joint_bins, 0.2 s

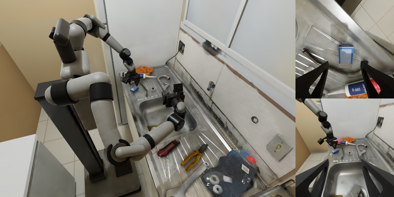R joints -12 54 -17 -112 47 5 -68, 442 -73 259, -1 99 -12, 100 0 -9, 69. L joints -67 70 -95 -101 -31 -15 -43, 311 293 78, 1 0 -100, -66 76 -1, 68. Camera 127 -670 854, 22 68 -70, 95 -30 0

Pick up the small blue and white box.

128 128 128 128 128 128 128 199 138 122 129 135 121 131 136 197
